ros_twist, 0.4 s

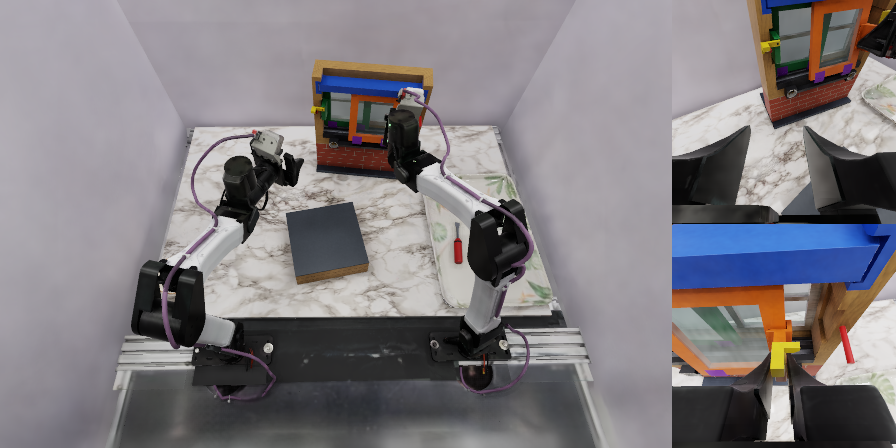R 541 -134 245, 97 -12 -21, -13 -99 -3, 12. L 432 152 254, 87 -49 -3, -49 -87 0, 60. Camera -167 47 949, 50 -1 -87, -2 -100 0

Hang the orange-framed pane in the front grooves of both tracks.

right_twist: {linear: {x: 0.002, y: -0.001, z: 0.026}, angular: {x: -0.01, y: -0.02, z: -0.01}}
right_gripper: {position: 0.000}
left_twist: {linear: {x: 0.000, y: 0.000, z: 0.000}, angular: {x: 0.00, y: 0.00, z: 0.00}}
left_gripper: {position: 0.060}
